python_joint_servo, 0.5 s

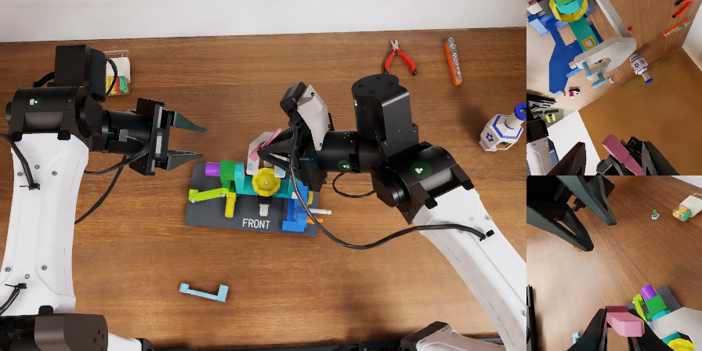R joints 24 80 72 -29 -44 -7, 305 12 309, 24 87 -42, 85 -40 -33, 13. L joints -1 94 98 -80 52 -70, 326 118 302, 14 -79 -60, 85 -21 48, 36. Camera 33 35 906, 36 -2 -93, -4 -100 1
right.servo_j([0.422, 1.388, 1.255, -0.504, -0.771, -0.114])
right.gripper.move(0.013)
left.servo_j([-0.015, 1.632, 1.714, -1.388, 0.905, -1.230])
left.gripper.move(0.036)

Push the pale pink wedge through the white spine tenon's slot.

right.servo_j([0.443, 1.298, 1.178, -0.572, -0.835, 0.287])
right.gripper.move(0.000)
